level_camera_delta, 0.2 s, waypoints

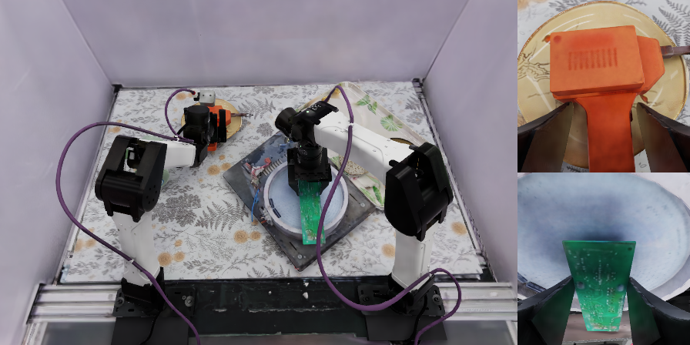R 116 745 393, 8 100 3, 100 -8 -1, 54. L -175 795 650, 4 46 89, 100 3 -6, 67. Camera 847, -2 86 51, 100 2 0

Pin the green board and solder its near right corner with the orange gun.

R500500500500499500486 L501451497499500500459
